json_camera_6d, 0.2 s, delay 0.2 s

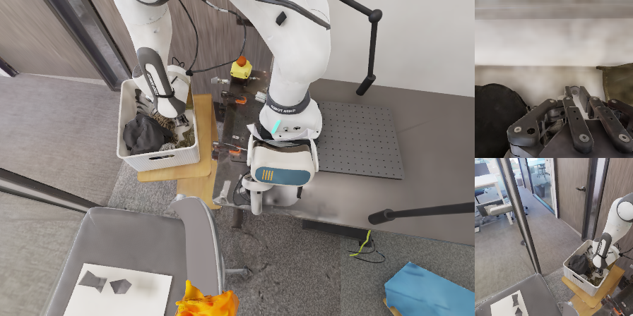R -238 -164 1032, 24 36 90, 17 90 -40, 18. Camera 935, 0 -40 -92
{"arm": {"position": [-0.238, -0.164, 1.032], "rotation": [0.956, -0.251, -0.150, 0.173, 0.899, -0.402], "gripper": 0.018}}

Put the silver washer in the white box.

{"arm": {"position": [-0.242, -0.164, 1.037], "rotation": [0.958, -0.247, -0.143, 0.173, 0.900, -0.399], "gripper": 0.028}}
